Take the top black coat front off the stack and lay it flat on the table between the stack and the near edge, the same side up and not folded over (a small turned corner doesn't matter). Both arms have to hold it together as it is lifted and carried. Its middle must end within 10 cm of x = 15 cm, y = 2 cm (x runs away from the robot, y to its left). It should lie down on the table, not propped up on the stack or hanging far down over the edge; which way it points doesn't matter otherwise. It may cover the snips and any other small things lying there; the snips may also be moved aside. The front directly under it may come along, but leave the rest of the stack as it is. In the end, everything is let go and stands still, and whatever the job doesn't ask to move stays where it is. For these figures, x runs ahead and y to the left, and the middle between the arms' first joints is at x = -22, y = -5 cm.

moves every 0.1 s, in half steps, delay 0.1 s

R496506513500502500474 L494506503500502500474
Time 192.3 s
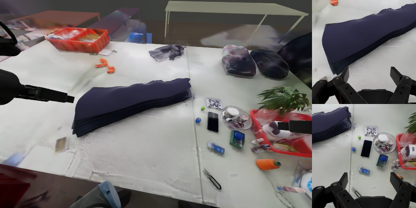C554 R597567277507588547599499487087 L420566302509587548599498485088

R490512528498504500474 L489512506498504502474
R480526555496506503474 L477524511496508503474
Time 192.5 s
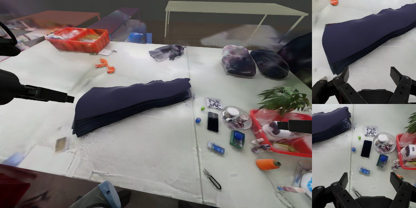C554 R596567278507588547599499487079 L420566302509587548599498484080

R474536572496508503490 L472532514495510505490
R464548602495512505500 L460546520495516505500
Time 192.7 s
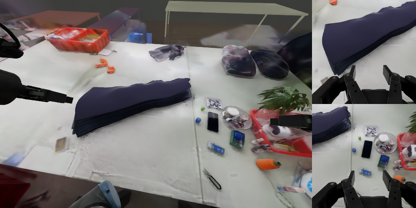C554 R595570284508589546599500485061 L418568303510588546598499482062

R459556619493514505500 L455554523495518505500
R454564632491516507500 L447560526493520505500
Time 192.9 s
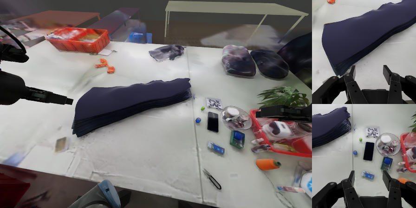C554 R591574293508589544598501481061 L414572305510589544597500477062

R454564632493516505500 L449560526493520507500
R454564630493518505500 L449562526491522507500
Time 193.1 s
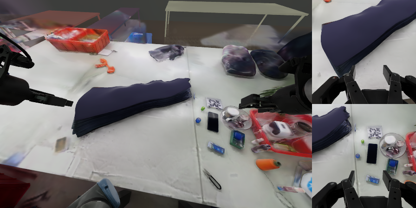C554 R587580305508591541597502476061 L410578307512590542596501471062

R454564630493518505500 L449564524491522507500
R454566630491518507500 L449564524491522507500
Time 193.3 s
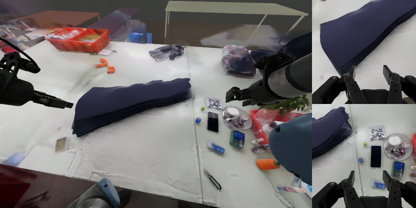C554 R583586317509592538595503470061 L405583309512591539593502464062

R454566630491518507500 L449564524491524509500
R454568628491520507500 L449564524491526509500
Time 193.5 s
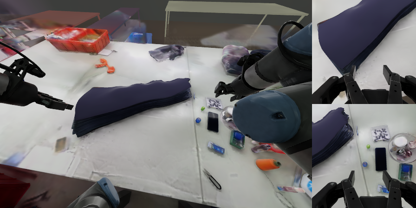C554 R579592328509593535593504465061 L400589312513593535591504458062

R454570628491522507500 L449566524491526509500
R454572628489522508500 L449568524491528509500
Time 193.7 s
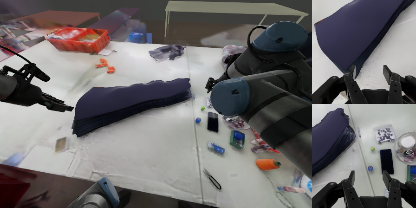C554 R575599340510594532591505458061 L396595314513594532587505450062

R454574626489522508500 L451570523489528510500
R455578624489524510500 L451574523487530510500
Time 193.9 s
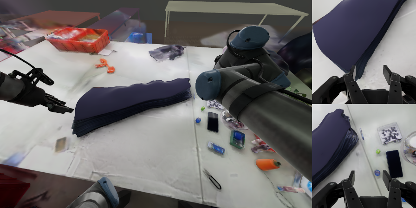C554 R571605352509596528588505452061 L391601316512595528582506443062

R455580622487526510500 L451572525487532510500
R457584619485530510500 L453578523488536512500
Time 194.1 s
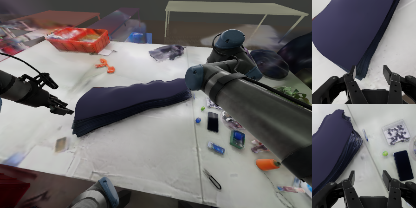C554 R567612363509597524583506445061 L387608318512597523576506435062

R459586619485532510500 L453578523486540514500
R461590611484534512500 L456584520484542514500
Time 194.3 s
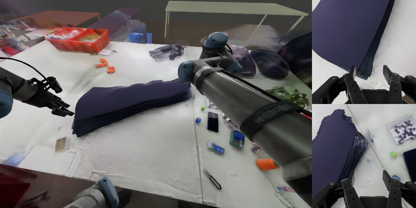C554 R563620374508598518578506437061 L382615320510598518568506427062

R464590602484536512500 L460584520484544514500
R471586579482536513500 L468582515484546514500
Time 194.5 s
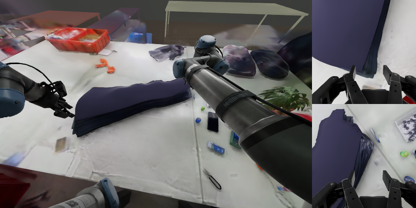C554 R560628384505599513570505429061 L378622322508599511557505418062

R477582564484536512500 L473576512484546514500
R486566540487528510500 L483562509488536512500
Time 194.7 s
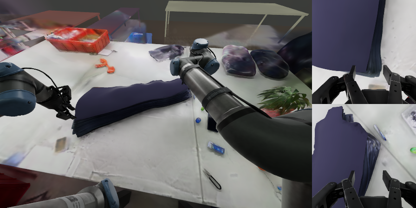C554 R557635391503600507561504421061 L376630323504600505544503410062

R490556526491520507500 L489552506491524509500
R495536511494508503500 L496534503497510505500
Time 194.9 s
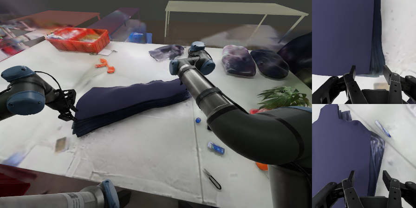C554 R556641395500600503554502416061 L374635324501600501534501406062

R499524504 L500526500
R500510502 L502510500
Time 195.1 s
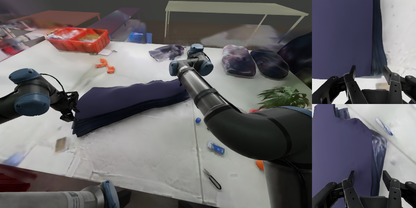C554 R555644395499600501552502414061 L374638324500600500531500405062

R500506500 L500506500
hold
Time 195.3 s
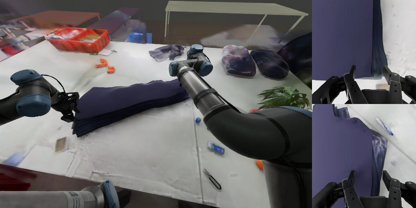C554 R555645396499600501552501414061 L374639324500600500531500405062

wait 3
R502514502 L502510500
R502524502 L502520498
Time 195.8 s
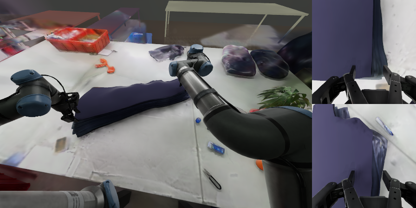C554 R555645396499600501552501414061 L374639324500600500531500405062

R504530499 L502528498
R502528500 L502528500
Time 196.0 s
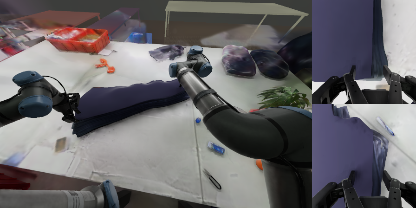C554 R555648396499600501552501414061 L374641324500600500531500405062

R502522500502500500460 L502520500500500498460
R500516500502500500460 L502514500500500498460
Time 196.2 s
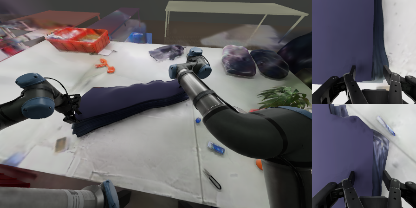C554 R556650396499600501552502414061 L374643324500600500531500405062

R500508498500500500460 L502506498500500500460
R501504496498500500460 L500506498500500500460
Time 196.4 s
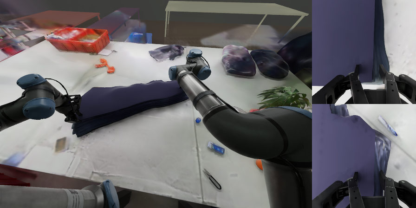C554 R555651396499600503552503415037 L374644325500600500531500405037

R501502496498500500471 L501504496498500500471
R502504498498500500479 L500502500500500500478
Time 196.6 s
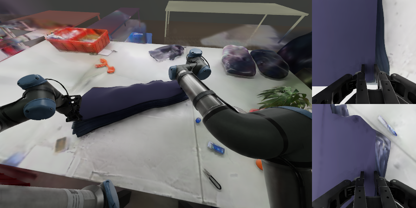C554 R556651396499600502552502415016 L374645324500600500531500405016

R500502498500500500490 L502502498500500500490
R498502500500500500491 L500502500500500500491
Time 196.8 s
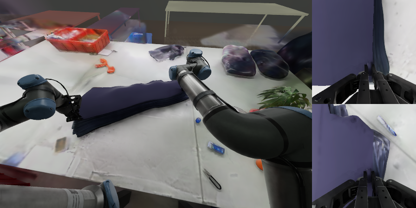C554 R556651396499600502552502414009 L374645324500600500531500405009

R498502498500500500491 L502500498500500500491
R500500498500500500491
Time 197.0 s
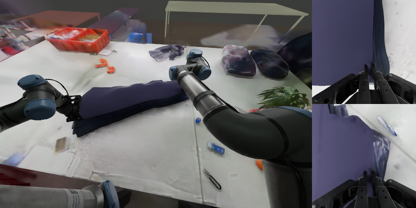C554 R556651396499600502552502414009 L374645324500600500531500405009

hold
hold
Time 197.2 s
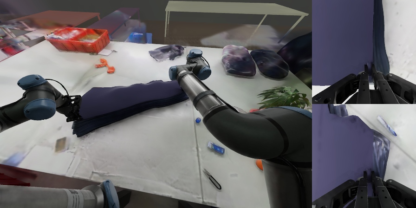C554 R556651396499600502552503414009 L374645324500600501531501405009

hold
hold
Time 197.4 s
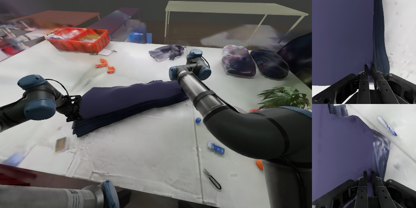C554 R556651396499600502552503414009 L374645324500600501531501405009

R498486498 L502488498
R498474498 L502474498
R497444494 L502446498
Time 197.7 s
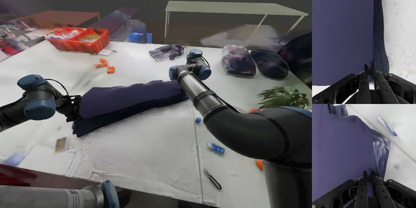C554 R556651396499600502552502414009 L374644324500600500531500405009

R493420495 L502428500
R496388488 L504402497
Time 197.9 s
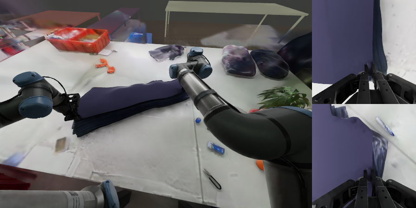C554 R556646395499600502552502414009 L374639324500600500531500405009

R500374484 L505386495500502500491
R513364462500504500491 L513374490500504500491
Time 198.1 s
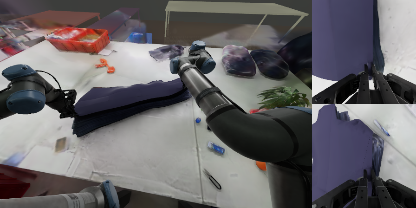C554 R556637394499600502552502414009 L374630323500600500531500405009

R526366444500508500491 L518374487500508500491
R547380418500510500491 L529386480500510500491
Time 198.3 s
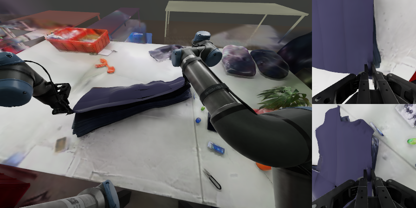C554 R557625391499600501551502414009 L376619322500600500530500405009

R559396407500510500491 L537398474500512500491
R571418393500510500491 L550418467500512500491
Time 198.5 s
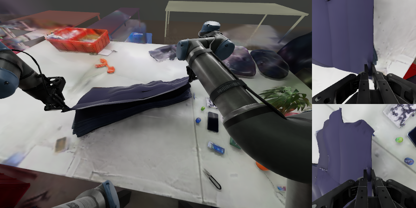C554 R562615383499600501548501412009 L378609320500600499527499404009

R577430390502512500491 L555430462502512500491
R578452380502512500491 L558452453502512500491
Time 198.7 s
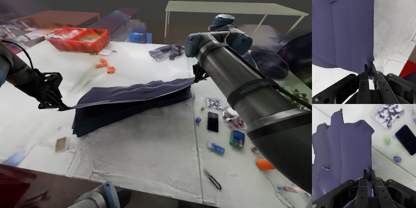C554 R568608373500600501545501411009 L383602317500600499523499403009

R575464376502512500491 L553464450500512500491
R566484367500512500491 L548488443500512500491
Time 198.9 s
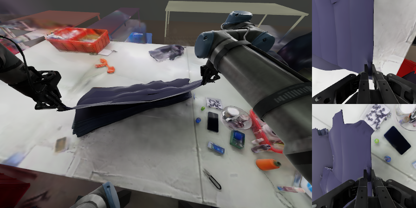C554 R575604363500600501542501409009 L388598313501600500520500402009

R559496364500512502491 L540500440500512502491
R546514360500512502491 L531522435500512500491
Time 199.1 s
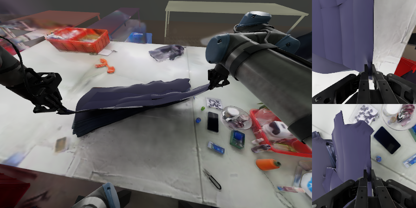C554 R581603351500600501538501408009 L392597308501600500516500401009

R538524359502512500491 L523530436498510500491
R528536359502510500491 L517544433496510501491
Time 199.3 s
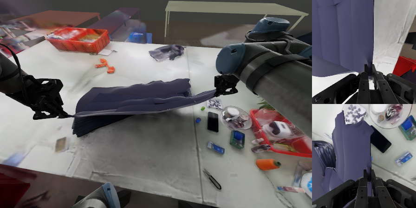C554 R585605338499600501535501406009 L395599302501600500513499401009

R526542361502510500491 L512550432494510501491
R520550362500510500491 L508558430490510499491
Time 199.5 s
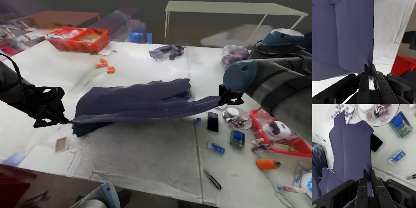C554 R588609325500600502532502405009 L397603296500600498509498400009

R517554364500512500491 L504562429490510499491
R513560365500510500491 L504566427486510500491
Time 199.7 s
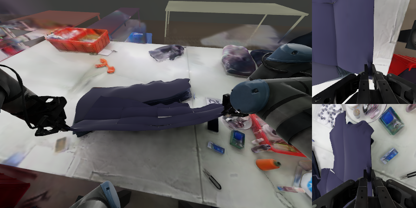C554 R590614312500600501528502404009 L398608289501600495506495400009

R509562367500510500491 L503570425486510500491
R507566368500508500491 L503574423482508501491
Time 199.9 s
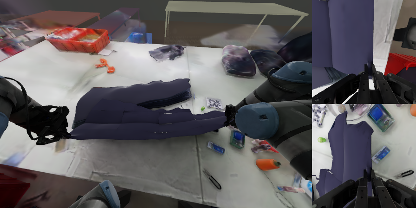C554 R591619300500600501525501403009 L398615283501600491503491400009

R507568370498508500491 L502576419480508501491
R507578378 L501586411476506501491
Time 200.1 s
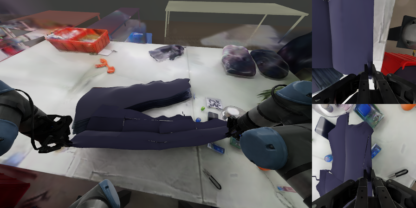C554 R591626288500600501523501403009 L398622275500599485500485401009

R503586384 L500594403472504500491
R499594393 L497604397474500500491
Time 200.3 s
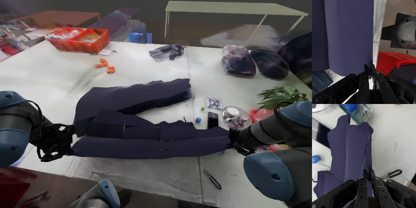C554 R592633277500600500521500402009 L399629267500597477499477403009

R497596397500500498491 L493606398476500499491
R496598404 L492606402484500500491
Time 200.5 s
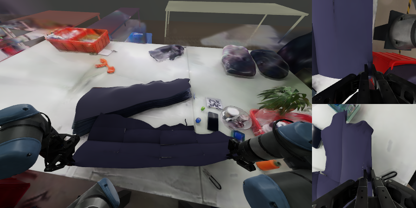C554 R592642267500600500521500402009 L398639258500595469499469405009

R495596408 L489604407488500502491
R494584418 L488590417
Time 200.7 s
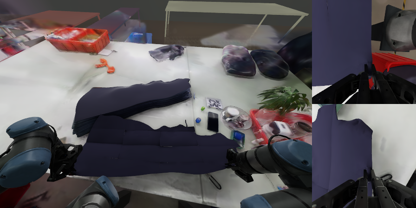C554 R592651258501600500521500402009 L398649249500593464499464407009

R494572428 L487580425
R494554444 L490560443
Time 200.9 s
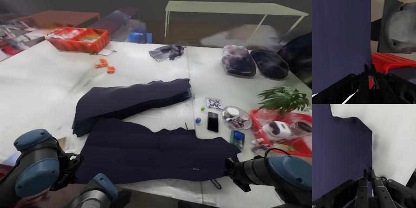C554 R591659250501600500521500402009 L397657241500593462499462407009

R493546452 L491550453
R495528468 L494530471
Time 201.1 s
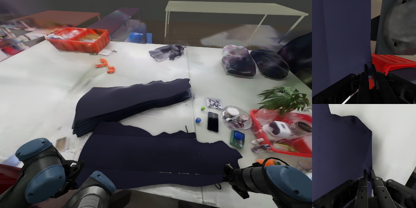C554 R591664245501600500521500402009 L396663236500593462499462407009

R497520478 L497522478
R499508492 L499510490
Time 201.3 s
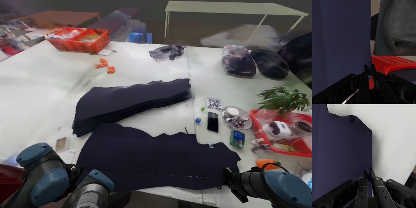C554 R590666242501600500521500402009 L395666233500593462499462407009

R497504496 L497504494
hold
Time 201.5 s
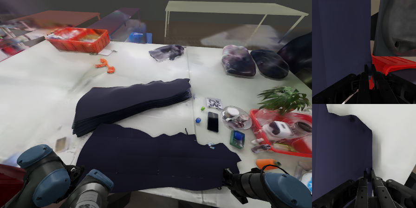C554 R590667242501600500521500402009 L395667233499593462499462407009

hold
hold
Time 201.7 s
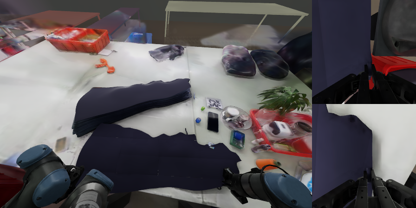C554 R590667242501600500521500402009 L395667232499593462499462407009

hold
R500498500498500500540 L500498500500500500540
R500498500498500500540 L500496500500500500540
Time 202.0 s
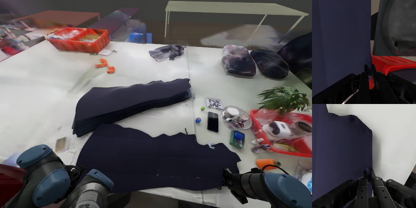C554 R590667242501600500521500402009 L395667232499593462499462407009

R500494502500500500540 L500494500500500500540
R500494502502500500540 L498494502500500500540
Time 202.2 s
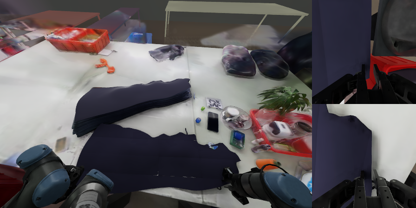C554 R590667242501600499521499402027 L395666232500593462499462407027

R500474500500500500528 L500476502500500500528
R500458500500500500515 L500458500500500500514
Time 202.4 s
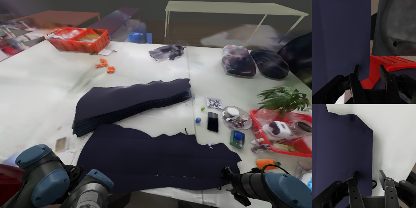C554 R590666242501600500521500402053 L395666232500593462499462407053

R500424502 L500426500
R500408502 L498408500
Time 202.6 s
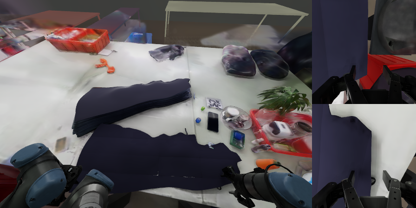C554 R590662241501600500521499402061 L395661232500592462499462408061

R500396502 L498398502
R500402502 L498404500
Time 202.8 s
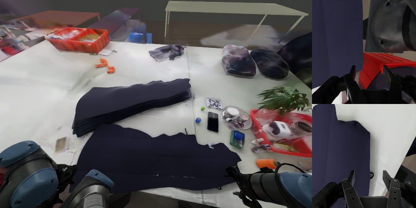C554 R590653241501600500521500402061 L395652232500593462499462407061

R500428502 L500430500
R500450502 L498450500
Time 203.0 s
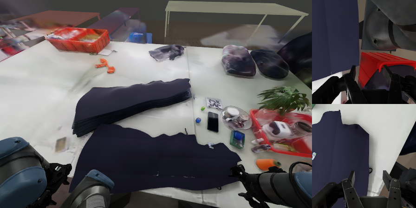C554 R590645242501600500521500402061 L395644232500593462499462407061

R500478500 L500478500
R500488502 L498490502
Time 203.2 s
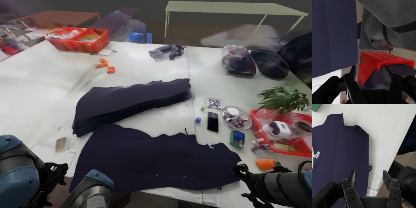C554 R590641242501600500521500402061 L395640232500593462499462407061

hold
hold
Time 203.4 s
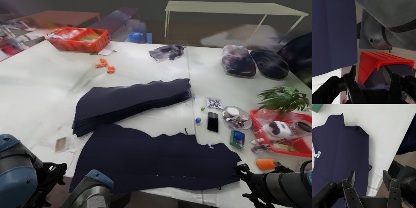C554 R590640242501600500521500402061 L395640232500593462499462407061

hold
hold
